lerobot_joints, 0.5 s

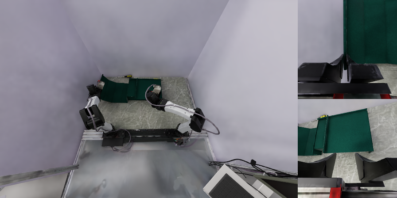R joints 55 82 62 -17 45 40, 307 -49 219, 90 5 -43, -3 -98 -19, 62. L joints 25 87 53 2 3 42, 390 503 159, 79 31 -53, -3 -84 -54, 9. Camera -173 5 965, 51 -3 -86, -2 -100 3
{"right_j1.pos": 54.6, "right_j2.pos": 81.8, "right_j3.pos": 61.5, "right_j4.pos": -16.8, "right_j5.pos": 44.7, "right_j6.pos": 40.4, "right_grip.pos": 72, "left_j1.pos": 25.2, "left_j2.pos": 86.9, "left_j3.pos": 53.1, "left_j4.pos": 1.6, "left_j5.pos": 3.0, "left_j6.pos": 41.8, "left_grip.pos": 10}

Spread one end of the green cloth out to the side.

{"right_j1.pos": 61.7, "right_j2.pos": 96.7, "right_j3.pos": 72.6, "right_j4.pos": -17.1, "right_j5.pos": 54.2, "right_j6.pos": 41.9, "right_grip.pos": 66, "left_j1.pos": 27.8, "left_j2.pos": 96.3, "left_j3.pos": 43.9, "left_j4.pos": 27.4, "left_j5.pos": 4.8, "left_j6.pos": 48.7, "left_grip.pos": 0}
